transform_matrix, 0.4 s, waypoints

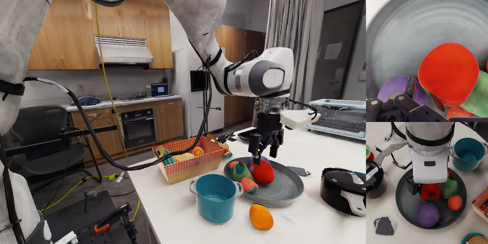R 619 -141 97, -3 -1 -100, -99 16 3, 88. Camera 127 -328 374, 60 76 -27, 77 -63 -5
matrix: -0.162 -0.986 -0.029 0.619 -0.987 0.162 -0.009 -0.141 0.014 0.027 -1.000 0.097; gripper: 0.088

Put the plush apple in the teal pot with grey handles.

matrix: -0.161 -0.987 0.006 0.621 -0.987 0.161 0.004 -0.138 -0.005 -0.005 -1.000 0.050
